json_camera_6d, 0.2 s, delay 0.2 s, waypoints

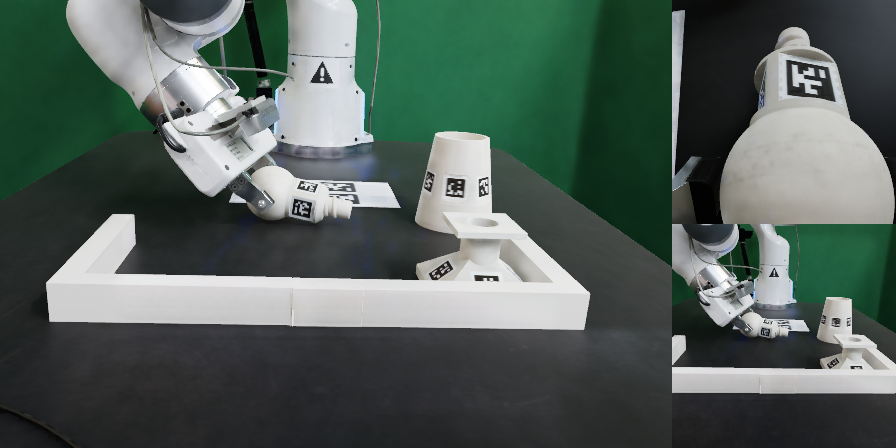R -72 -36 713, 67 73 12, -14 29 -95, 60. Camera 212, 5 -95 -30
{"arm": {"position": [-0.072, -0.036, 0.713], "rotation": [0.731, -0.617, -0.292, -0.137, 0.286, -0.948], "gripper": 0.060}}

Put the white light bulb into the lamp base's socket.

{"arm": {"position": [-0.061, -0.066, 0.694], "rotation": [0.752, -0.637, -0.172, -0.058, 0.196, -0.979], "gripper": 0.018}}
